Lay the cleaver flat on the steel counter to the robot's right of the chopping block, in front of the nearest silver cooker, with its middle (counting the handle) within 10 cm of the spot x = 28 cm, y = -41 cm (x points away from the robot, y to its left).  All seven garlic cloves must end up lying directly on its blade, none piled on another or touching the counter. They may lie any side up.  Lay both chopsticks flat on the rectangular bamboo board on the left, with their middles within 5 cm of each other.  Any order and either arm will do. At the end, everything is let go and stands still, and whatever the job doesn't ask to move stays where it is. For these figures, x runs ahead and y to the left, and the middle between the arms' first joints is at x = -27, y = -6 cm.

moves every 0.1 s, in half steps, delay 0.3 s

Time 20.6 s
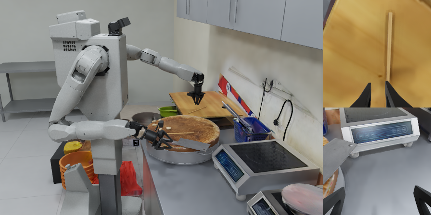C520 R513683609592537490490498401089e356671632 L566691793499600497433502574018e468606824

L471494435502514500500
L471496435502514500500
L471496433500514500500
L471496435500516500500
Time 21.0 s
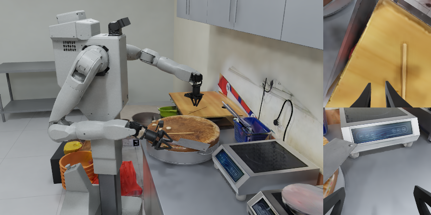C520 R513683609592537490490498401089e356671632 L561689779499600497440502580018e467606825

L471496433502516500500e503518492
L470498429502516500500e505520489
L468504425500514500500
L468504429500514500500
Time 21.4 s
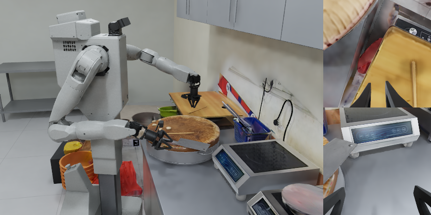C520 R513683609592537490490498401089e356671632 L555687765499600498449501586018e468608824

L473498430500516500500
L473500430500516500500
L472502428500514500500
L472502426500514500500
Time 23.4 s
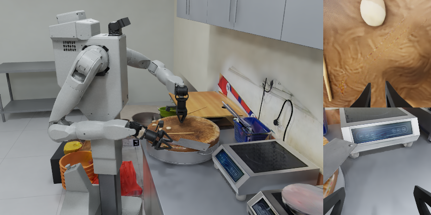C520 R513683609592537490490498401089e356671632 L528690697499600500496500600018e487625797

L494494458
L488500461
L488504465e520494476
L491502473e518486484
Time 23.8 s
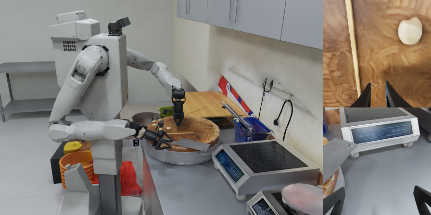C520 R513683609592537490490498401089e356671632 L524690687500600499500501600018e491626790

L496500478
L502500482
L500504484
L499506486
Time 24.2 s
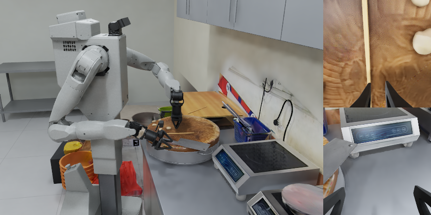C520 R513683609592537490490498401089e356671632 L522691682499600500500500600018e494626786

L497506486e511488491
L497510490e510488495
L502512498
L508506499
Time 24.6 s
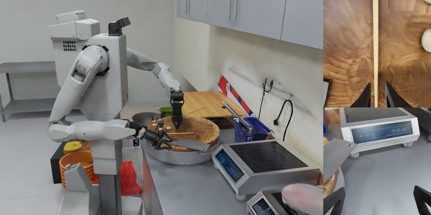C520 R513683609592537490490498401089e356671632 L521692680500600500499500600018e495626785

L504504500
hold
hold
hold
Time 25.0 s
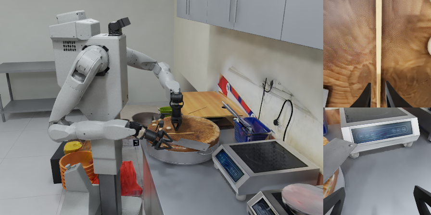C520 R513683609592537490490498401089e356671632 L521694680499600500500500600018e496625784

hold
L502506500
L500512500
L500512500
L498512502
L498514502
L496512502
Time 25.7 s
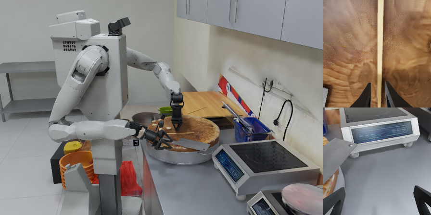C520 R513683609592537490490498401089e356671632 L522695679500600500499500600018e496625784

L496514502500502500500
L498516500
L498514502
L496514502
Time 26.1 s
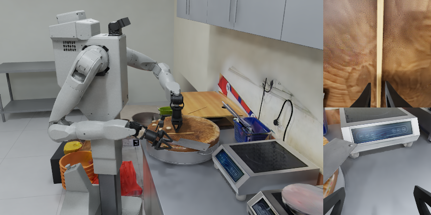C520 R513683609592537490490498401089e356671632 L522697679501600499499501600018e495626784

L496514500
L498512500
L498512500
L498512500
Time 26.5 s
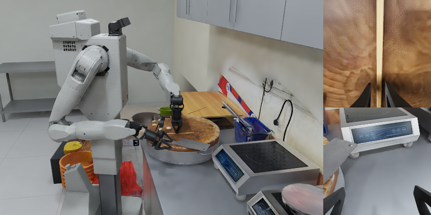C520 R513683609592537490490498401089e356671632 L522699680501600499499501600018e495627783

L496514500
L496518500e490518499
L500500500
L500500500
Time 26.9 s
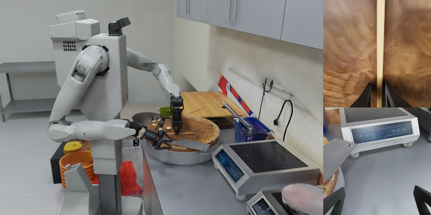C520 R513683609592537490490498401089e356671632 L522700679501600500500500600019e495628783

hold
hold
L502502500500500500481
L502502500500500500481
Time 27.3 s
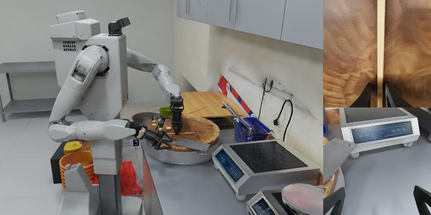C520 R513683609592537490490498401089e356671632 L522700679501600500500500600019e494629783

L500502502500500500494
L498502504502500500495
L498502504502500500495
L498500502500500500495
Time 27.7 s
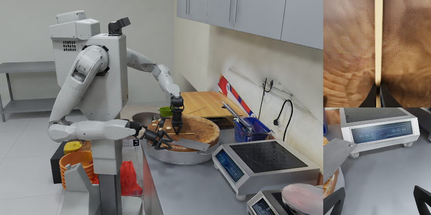C520 R513683609592537490490498401089e356671632 L523700679501600498500502600005e494629783

L498484502
L498468502
L500452498
L504444496
L510460497
L508480497e510482501
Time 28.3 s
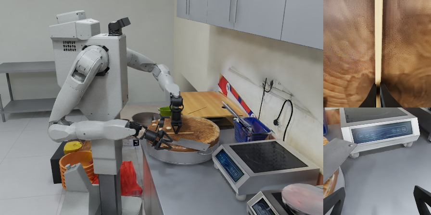C520 R513683609592537490490498401089e356671632 L521697679499600500501500600005e495628783

L502494498e508486501
hold
L504494498
L504494498
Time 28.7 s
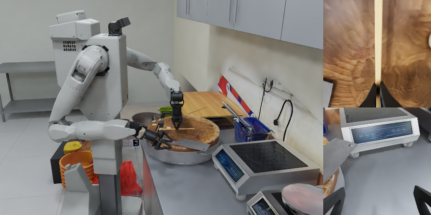C520 R513683609592537490490498401089e356671632 L522692679500600500501500600005e496625784

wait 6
L505498514
L511498525
L521498548
L529496563
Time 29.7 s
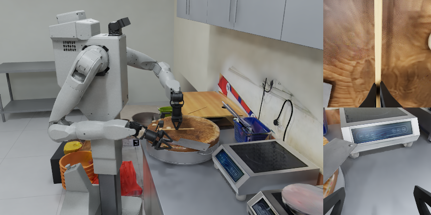C520 R513683609592537490490498401089e356671632 L523692680500600499500501600005e496624786

L532494571502494500495
L532494571502492500495
L531494567500490500495
L529496567500488500495
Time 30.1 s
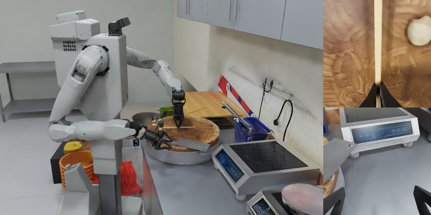C520 R513683609592537490490498401089e356671632 L527692690500600500499500600005e493621792

L530496571500486500495
L529496569500486500495
L532496571500484500495
L531496569500484500495
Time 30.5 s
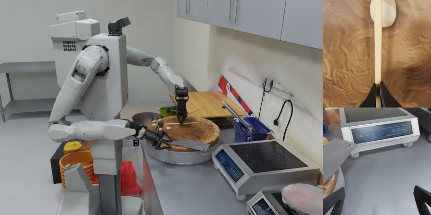C520 R513683609592537490490498401089e356671632 L533690704500600499490501599005e488617801

L531496569500484500495
L529496569500486502495
L529496569500486502495
L531496569500484500495
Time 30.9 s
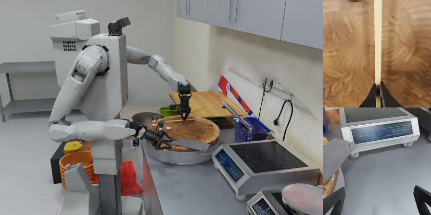C520 R513683609592537490490498401089e356671632 L538690717500600499479501598005e484614808

L531496569500484500495
L529496569500486500495
L529496569500486500495
L529496569500486500495
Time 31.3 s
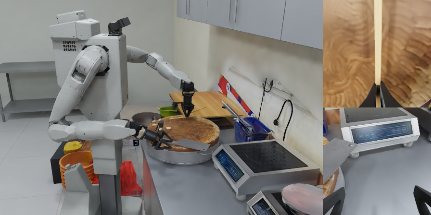C520 R513683609592537490490498401089e356671632 L543689728499600498470501595005e480612813

L531496569500484500495
L531496569500484500495
L529496567500486500495e479500514
L529498567500486500495e481502514
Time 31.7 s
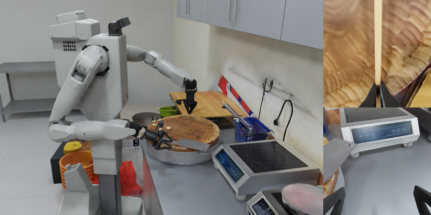C520 R513683609592537490490498401089e356671632 L549689741499600498461501592005e476609817

L525506570500486502495
L519514570500486504495
L521510570500484502495
L525506568500484502495
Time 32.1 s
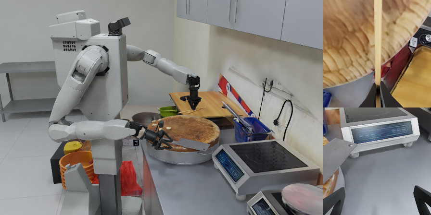C520 R513683609592537490490498401089e356671632 L557687754500600497452503587005e473608820

L525508568500486502495
L529508567500486500495
L527508568500486500495
L527508568500486502495
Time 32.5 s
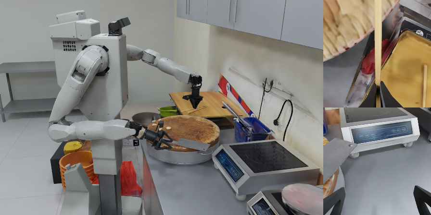C520 R513683609592537490490498401089e356671632 L562689769499600497441502581005e471607822

L525510568500486502495
L527510566500488500495
L529510563500492500495
L527512564
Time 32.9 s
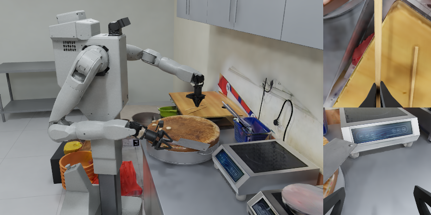C520 R513683609592537490490498401089e356671632 L567690781499600497434501575005e471607822

L527518562e507518489
L528522553e510520485
L513522529
L502534520
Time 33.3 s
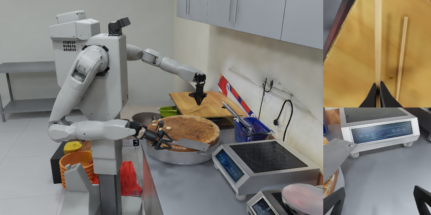C520 R513683609592537490490498401089e356671632 L574691796500600497431502572005e472607821

L504536518
L508536517
L501526512
L498524504
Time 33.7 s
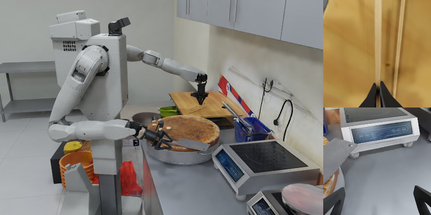C520 R513683609592537490490498401089e356671632 L576695801500600497431503572005e473609820

L498524500
L498526496
L494526497
L496520498
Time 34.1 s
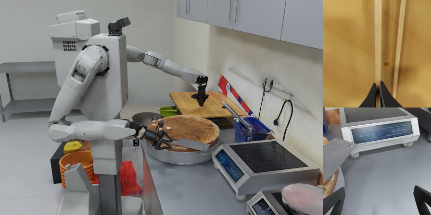C520 R513683609592537490490498401089e356671632 L577699803500600497431502572005e474611818

L496518498
L496520498
L496518498
L496512498500500502514
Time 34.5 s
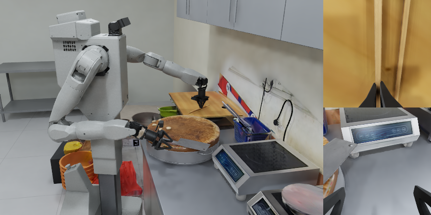C520 R513683609592537490490498401089e356671632 L577702803500600497431502572005e475613817

L496506498500500502514
L498504500500500500512
L498504498
L496504498
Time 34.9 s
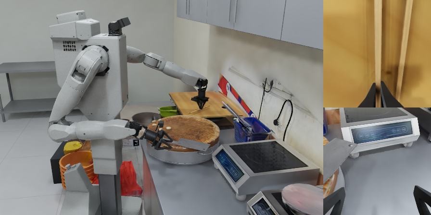C520 R513683609592537490490498401089e356671632 L577704803500600497431502572017e475613816

L496504498
L498502500
hold
hold
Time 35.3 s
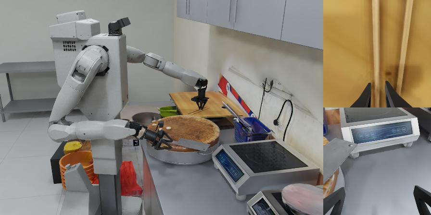C520 R513683609592537490490498401089e356671632 L576704802499600497431502572018e475613816

hold
R501500510500494502500 L500488500
R504502522501488506500 L500478500
R504502524499476510496 L502456502
R506498523499466512496 L505438510
R506494516495462513494 L509430525500498498528
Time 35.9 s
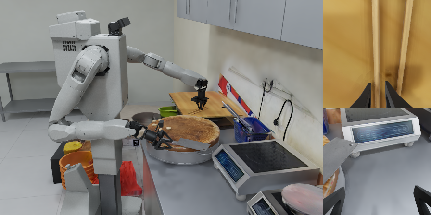C520 R513684611591540493493498400089e356671629 L576704801499600496432502573018e475612817

R505494508493464513500 L510432535500498498528
R505496510493464515495 L508448541500500498540
R505496510493464515500 L507458546500500498529
R507496509493464513495 L506468540500500500532
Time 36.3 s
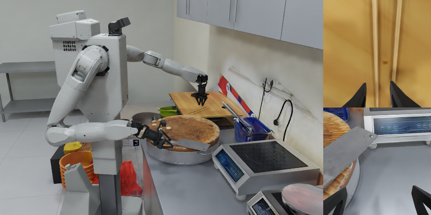C520 R513685616586548515518498402082e359671613 L576693804499600496431502572044e474609819

R505500510493464513500 L506474536500500500518
R503502512491464513495 L506482523500500498511
R505500508489464513500 L506486516
R505498508489462511495e563458387 L503492508
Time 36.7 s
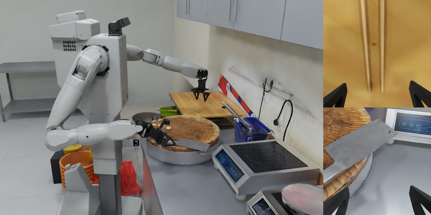C520 R514684620575557534543498410076e366668593 L577687812498600497432501573086e473606821

R507496505489464509500e565454393 L502494504
R505498506487462511495e570450400 L502494502
R507498505485462512500 L502494502
R512494501485462508500 L502494504
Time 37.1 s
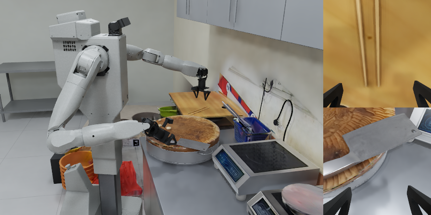C520 R513685623559565548564498423070e377661574 L577686813499600497432502573089e473606821

R514492501484464506500 L502496502
R512494501484466504494
R512492501484466504494
R512492503484464504494
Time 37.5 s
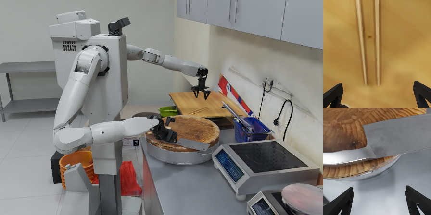C520 R513686627538574556583500444067e390653559 L577685814499600497432502573089e473606822

R514494503484464504500
R516492502482462502500e578468474
R515492505482462500500e577472482
R515490507482460500494e575476488
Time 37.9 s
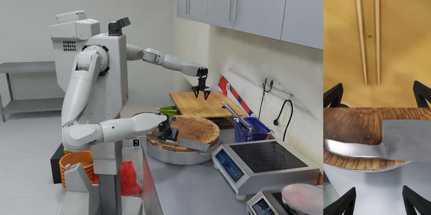C520 R513687630519581556595499469059e405646551 L577685814499600497432502573089e473605822

R515490507482460500494e574480496
R517490506482460498494e572486501 Le504490502
R517490508481460496500 Le504490502
R517490510483462496495 L504494500
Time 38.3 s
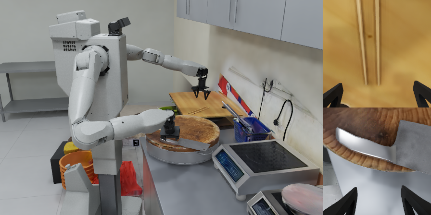C520 R513687632505586551600499491053e416643550 L577685814499600497432502573089e473605822

R516490514485464495500
R514492517485464495500 L496506500
R512494515485464493500 L498506500
R513492513487464493500 L498504500
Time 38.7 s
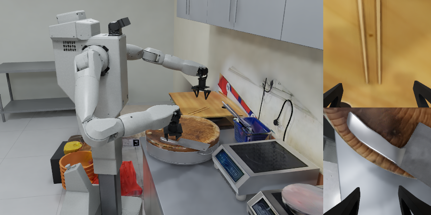C520 R513687633493592539598499519048e427641550 L578684814500600496432503573089e473604822

R511494513487464493500e551478503
R511496513487466491495e550472501
R513492511485464490495
R517488510487464487500
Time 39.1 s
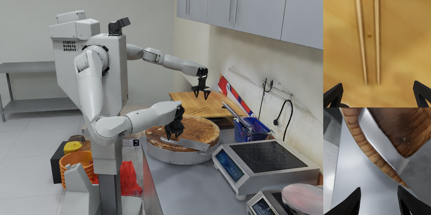C520 R513688636486596526588500547047e437639553 L578685814499600497432502573089e473604822

R514490517489464489500
R504498520489462489500e540474502
R504498518489462489500e540468498
R509494513489462487500
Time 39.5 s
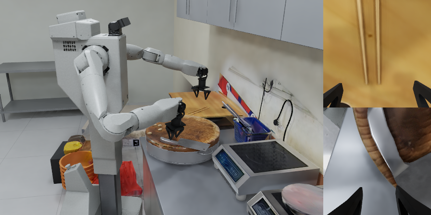C520 R516686637489598515576499565043e444636553 L578685814499600497432502573089e473604822

R521484512490464483500
R514492519492466485500
R501502526493466489500e528478503
R499508526495476492500e528476503 Le504490502
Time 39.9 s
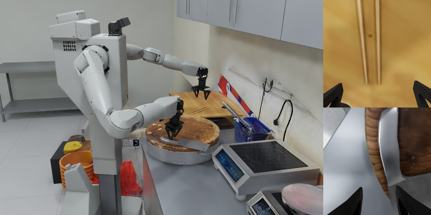C520 R517687639494600504557500582043e450633554 L578685814499600497432502573089e473604822

R510500517497488494500 Le504488502
R521494512499494492500 L502494502
R509504513500494496500 L504492502
R503508508e514484499
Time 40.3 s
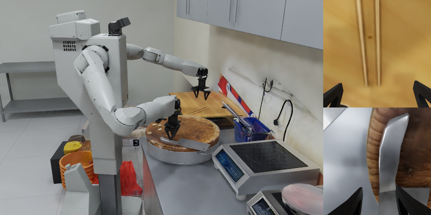C520 R515689644498600500542501591043e454630555 L577686814498600497432501573089e473603822

R498512504e514480497 L496504500
R506506499
R514498499
R506502499
